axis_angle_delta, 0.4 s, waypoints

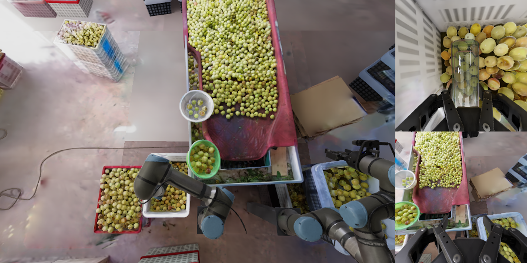R 376 -316 574, 47 -2 -88, 0 -100 2, 88. L 335 605 -231, 3 -15 -99, -100 1 -3, 63. Camera 205 330 1432, 28 1 -96, 2 -100 0

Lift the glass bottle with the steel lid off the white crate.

left position: 0.0 0.0 4.8; rotation: -0.01 -1.00 -0.01 0.6; gripper: 2.3
